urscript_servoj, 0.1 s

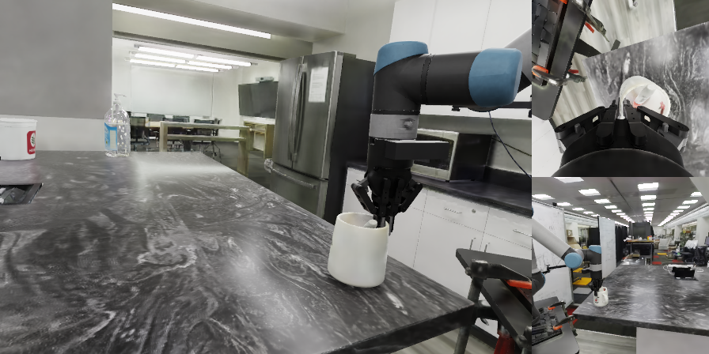R joints -207 -90 133 -131 -93 -145, 393 -60 100, -6 -2 -100, 88 48 -6, 7. Camera 464 529 283, 24 -95 -20, -96 -27 8
servoj([-3.6054, -1.5722, 2.3172, -2.2789, -1.6186, -2.5294])
rq_move(235)

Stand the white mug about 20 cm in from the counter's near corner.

servoj([-3.6056, -1.5669, 2.3200, -2.2864, -1.6185, -2.5297])
rq_move(255)
